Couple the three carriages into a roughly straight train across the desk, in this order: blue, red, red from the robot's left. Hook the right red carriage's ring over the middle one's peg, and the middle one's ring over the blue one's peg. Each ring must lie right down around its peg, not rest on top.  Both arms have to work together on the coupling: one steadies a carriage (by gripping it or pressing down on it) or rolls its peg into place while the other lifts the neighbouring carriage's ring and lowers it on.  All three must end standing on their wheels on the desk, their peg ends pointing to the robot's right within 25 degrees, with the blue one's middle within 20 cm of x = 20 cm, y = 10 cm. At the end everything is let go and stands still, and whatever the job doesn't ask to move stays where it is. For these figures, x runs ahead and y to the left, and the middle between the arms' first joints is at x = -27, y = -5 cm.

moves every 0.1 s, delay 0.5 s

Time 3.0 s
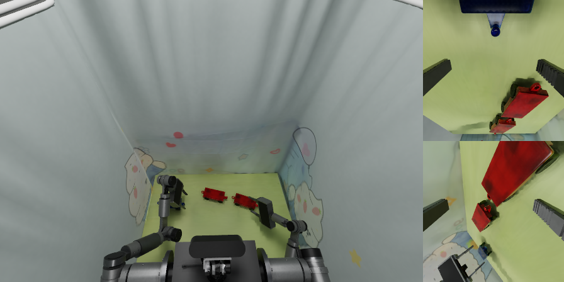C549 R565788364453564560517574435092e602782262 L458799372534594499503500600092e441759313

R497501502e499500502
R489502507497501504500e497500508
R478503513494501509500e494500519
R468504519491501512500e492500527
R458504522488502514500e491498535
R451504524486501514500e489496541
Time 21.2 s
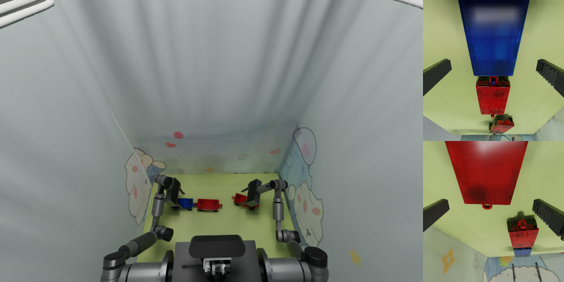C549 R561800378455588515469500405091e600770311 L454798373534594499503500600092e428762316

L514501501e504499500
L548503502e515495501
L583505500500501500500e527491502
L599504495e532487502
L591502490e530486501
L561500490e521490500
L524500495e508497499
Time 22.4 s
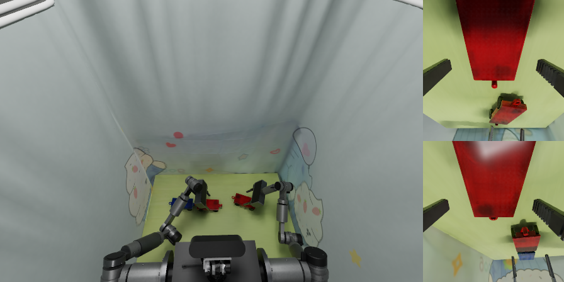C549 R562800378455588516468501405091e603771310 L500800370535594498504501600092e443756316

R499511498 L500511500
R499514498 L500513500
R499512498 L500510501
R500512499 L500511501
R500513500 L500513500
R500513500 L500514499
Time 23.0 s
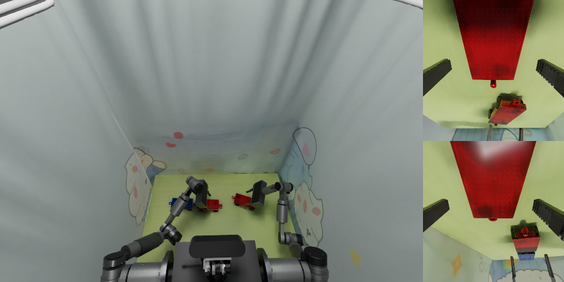C549 R562802378455588516468501405091e603771308 L500802371535594498504501600092e443756316

R500513500 L500513500
R500512500 L500511500e493504500
R500508499 L499507500e494503500
R500505500 L499505500
R500504500 L500505500
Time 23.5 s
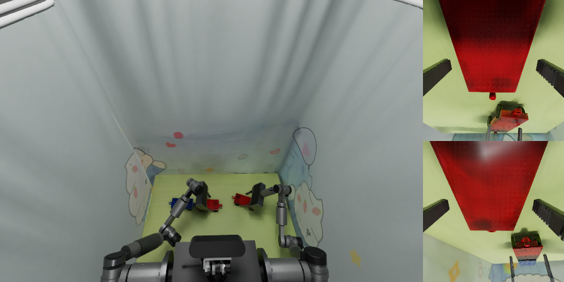C549 R562808378455588516468501405091e603773305 L500808371535594498504501600092e442758315

R500502500500500500468 L500503500501500500468
R500501500500500500468 L500501500501500500468
R500501500500500500478 L500500500500500500478
R500500500500500500485 L500500500500500500485
R501500500500500500485 L500500500500500500486
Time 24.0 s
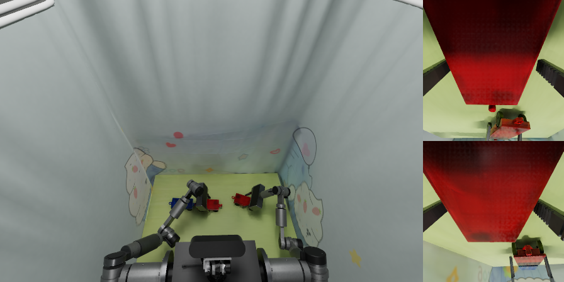C549 R562812378455588516468501405091e603774303 L500812371534594498504501600092e440759314

R501500500500500500485 L500500500500500500485
R500497500
R500494500
R500493500
R500493500
R500494500
R500495500
R500495500
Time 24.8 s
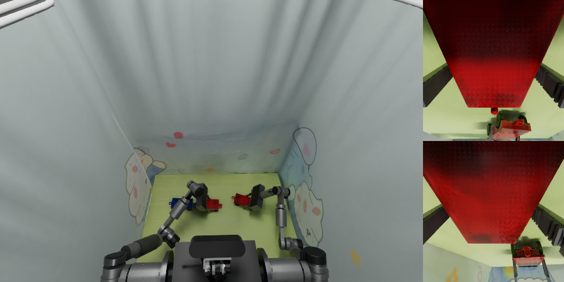C549 R562813377455588515468500405075e603774303 L500813371534594498504500600075e440760314

R500495501
R500496501
R501496500
R500496500
R500497500
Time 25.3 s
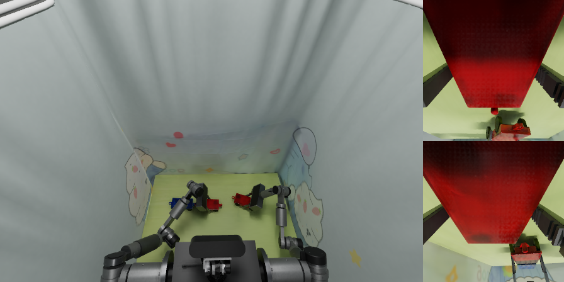C549 R562810377455588515468500405075e603774304 L500813371534594498504500600075e440760314

R500497500
R500497500
R500497500
R500497500
R500497500
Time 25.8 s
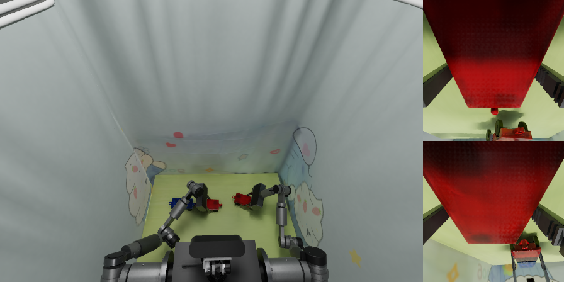C549 R562808377456588515468500405075e603773305 L500813371534594498504500600075e440760314

R500498500
R500498501
R500497500
R500497500
R500497500
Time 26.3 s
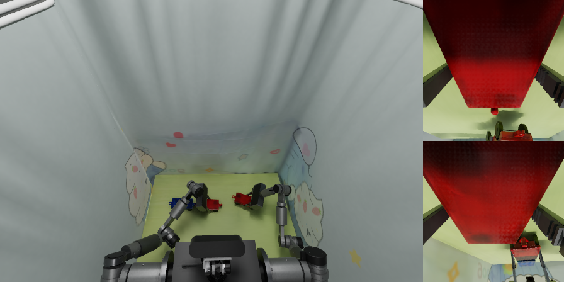C549 R562807377456588515468500405075e603773306 L500813371534594498504500600075e440760314

hold
hold
hold
hold
R478502494500491500490e491498505
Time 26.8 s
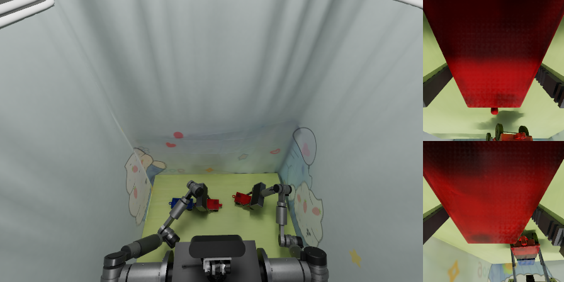C549 R562806377456588515468500405075e602772307 L500813371534594498504500600075e440760314

R438504481499475500490e475495511
R431503476500473500490e471493512
R465500487500486500490e485497505
R493500498
hold
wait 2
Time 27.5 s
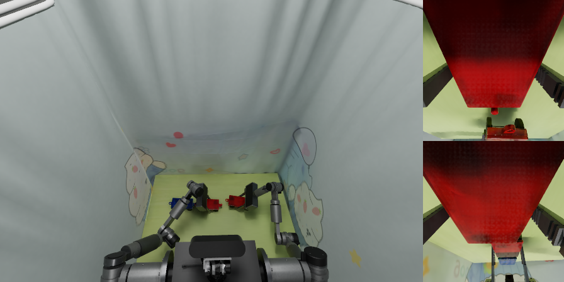C549 R542806370452588503494500400075e597771309 L500813371534594498504500600075e440760314

R501501500
R502501500
R502501499
R503502500
R503502500
R502501500
hold
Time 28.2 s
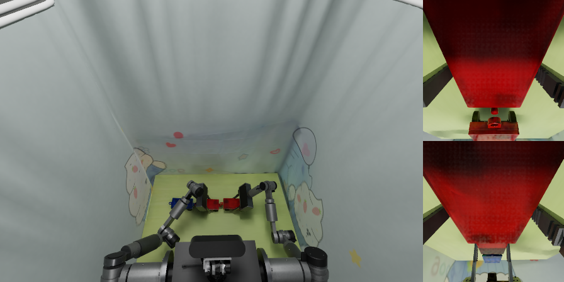C549 R541806370453588501497500400075e594770310 L500813371534594498504500600075e440760314

hold
hold
hold
R500500499
R499501498
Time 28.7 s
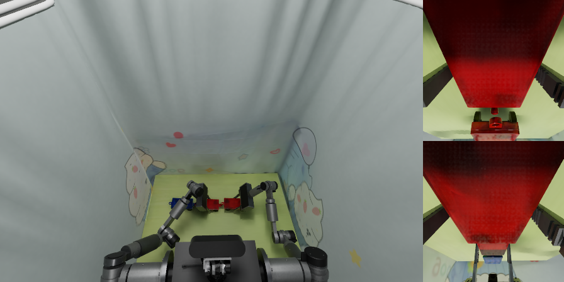C549 R542807370453588501497500400075e594771310 L500813371534594498504500600075e440760314

R499502498
R499502498
R500502499
R500503500
R500503500
R500503500
R500503500
hold
R500502500
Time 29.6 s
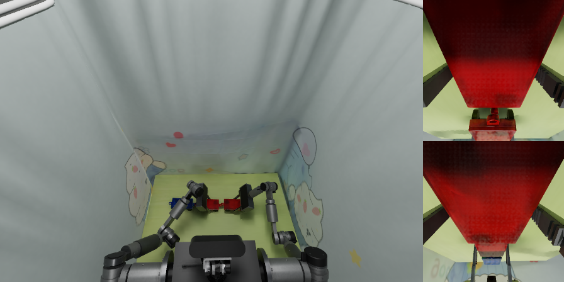C549 R542808369453588501497500400075e594771309 L500813371534594498504500600075e440760314

R500503500
R500503500
R500502500
R500503499
R500503500
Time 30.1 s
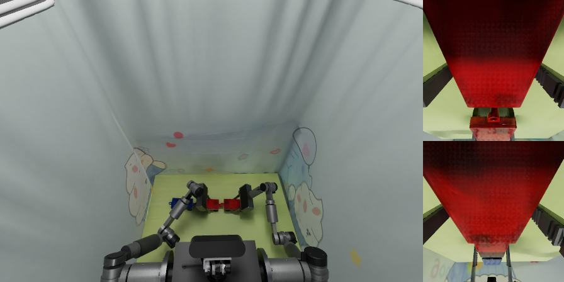C549 R542809369453588501497500400075e594771309 L500813371534594498504500600075e440760314

R500502500
R500502500
R500503500
R500503500
R500503500
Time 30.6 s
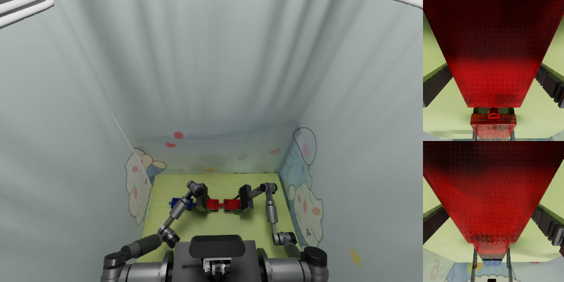C549 R541810369452588501497500400075e595772308 L500813371534594498504500600075e440760314

R500503500
R500503499
hold
R500502500
R500503500
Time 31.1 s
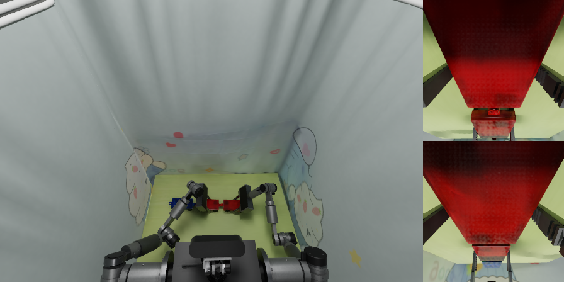C549 R541811369452588501497500400075e595772308 L500813371534594498504500600075e440760314

R500503500
R500503500
R501503500
R500500500
hold
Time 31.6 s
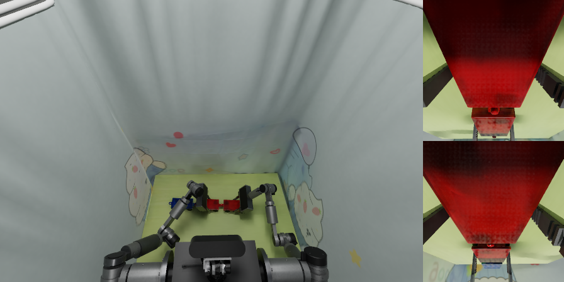C549 R541813369452588501497500400075e595772307 L500813371534594498504500600075e440760314

hold
hold
hold
R501501500500500500517 L500500500500500500518
R501501500500500500517 L500500500500500500518
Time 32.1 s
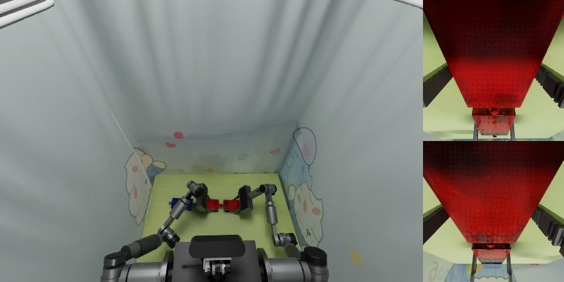C549 R541813369452588502498501400075e595772307 L500813371534594498504500600075e440760314

R500501500500500500512 L500500500500500500512
hold
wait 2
R500480500 L500480500
R500460500 L500460500
R500452501 L501452501
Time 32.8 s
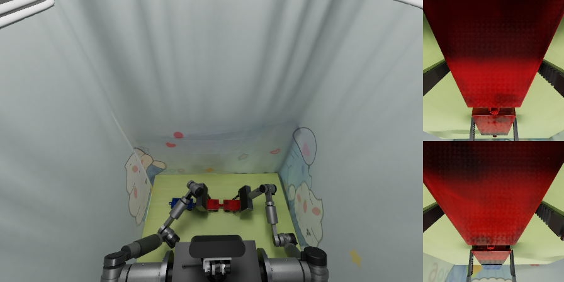C549 R541813369452588501497500400091e595772308 L500813371534594498504500600092e440759315

R500452501 L501452500
R500472501 L500472500
R500492501 L500493500
hold
hold
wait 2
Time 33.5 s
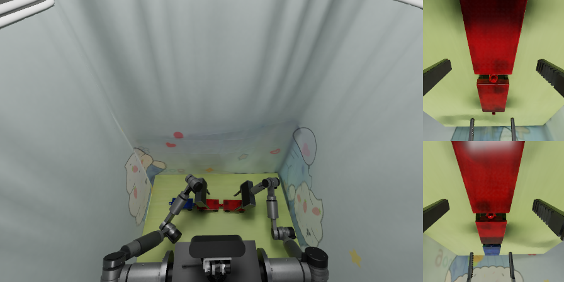C549 R542793370452588502497501400091e594768314 L499792371534594500504499600092e443754319

hold
hold
hold
hold
hold
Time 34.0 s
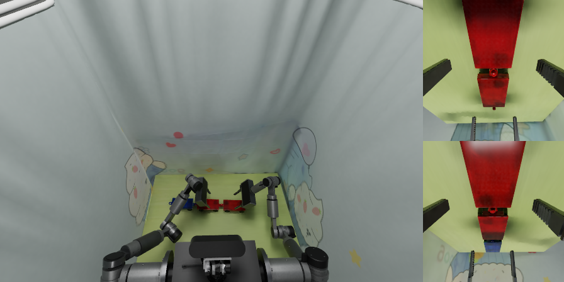C549 R542793370452588502497501400091e593767315 L500793371534594499504499600092e443753319

hold
hold
hold
hold
hold
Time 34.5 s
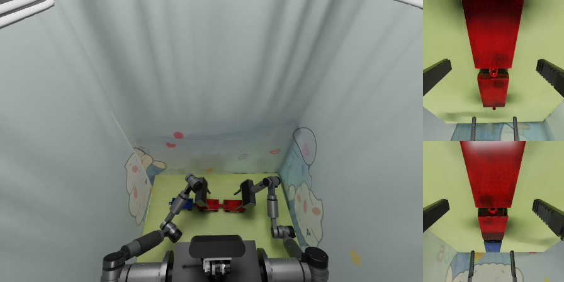C549 R542793370452588502497501400091e593767315 L500793371534594499504499600092e443753319

done
